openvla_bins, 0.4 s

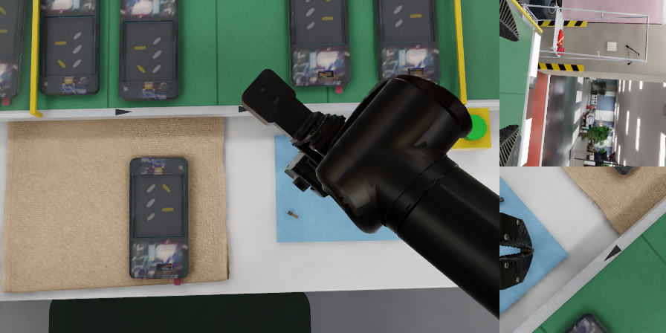R 76 -9 818, -12 0 99, 65 -76 8, 4. L -548 -64 701, -11 -98 15, 99 -12 -9, 95. Camera 840, -3 -12 -99

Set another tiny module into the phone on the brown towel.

92 154 105 134 114 96 0 128 128 128 128 128 128 255
